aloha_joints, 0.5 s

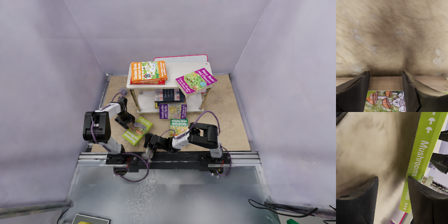R joints 81 113 47 29 8 -82, 137 143 28, 27 76 -59, 25 54 80, 44. L joints -1 92 49 -43 -3 -54, 239 283 18, 3 6 -100, 80 -60 -1, 50. Camera -176 -3 952, 49 1 -87, 0 -100 -1
[-0.016, 1.608, 0.848, -0.757, -0.058, -0.943, 0.57, 1.406, 1.966, 0.826, 0.511, 0.142, -1.427, 0.50]

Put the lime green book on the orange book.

[-0.034, 1.610, 0.846, -0.841, 0.016, -0.934, 0.58, 1.395, 1.943, 0.769, 0.645, 0.126, -1.445, 0.98]
